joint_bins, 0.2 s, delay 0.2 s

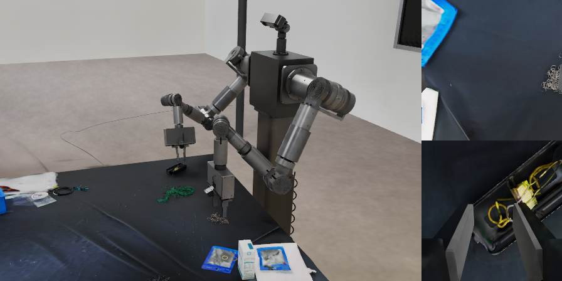R joints 131 -78 -107 -89 42 116 -55, 420 -199 64, 3 31 -95, 99 -11 0, 25. L joints -117 -86 106 -111 -12 134 -22, 458 429 121, 2 3 -100, 1 -100 -3, 80. Camera 946 1677 872, -32 -88 -34, -94 34 0

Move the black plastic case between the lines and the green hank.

141 132 118 162 152 137 66 71 128 128 128 128 128 128 128 255
